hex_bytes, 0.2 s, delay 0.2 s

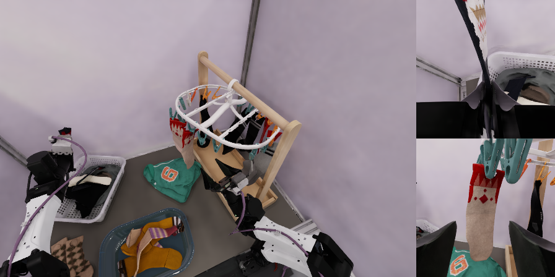R 10 574 389, -51 -55 66, 80 -1 60, 65. L -599 627 468, -35 26 90, 90 37 24, 7. Camera 916, 0 73 68, 100 0 0

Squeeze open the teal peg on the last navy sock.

81A80480380C83780D3C773D8AC85A8307328E1FFF
